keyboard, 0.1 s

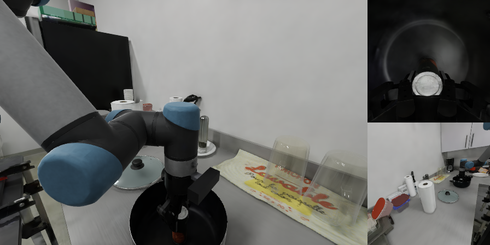R -2 362 300, 0 100 -1, -61 -1 -79, 38. Camera 438, 1 31 95, 100 -3 0

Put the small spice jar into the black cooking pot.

> x32
